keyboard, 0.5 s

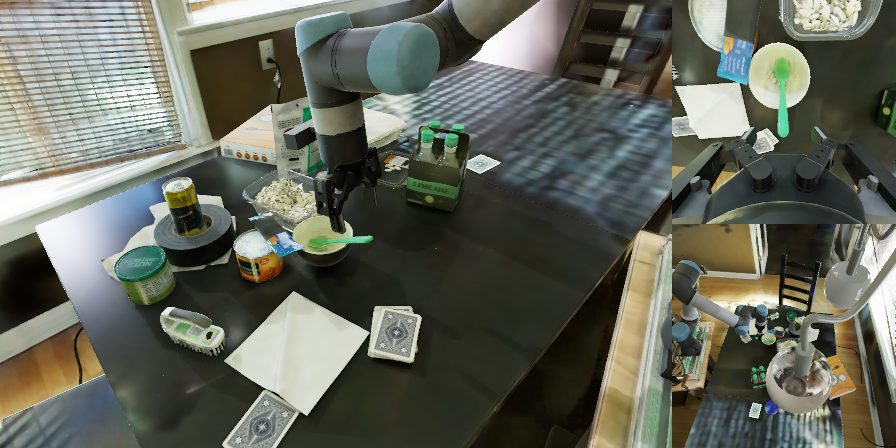R 17 393 544, 14 99 -10, 61 0 79, 85. Camera 525, -3 60 80, 100 4 0

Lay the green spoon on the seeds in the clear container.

> f5 s1 x40
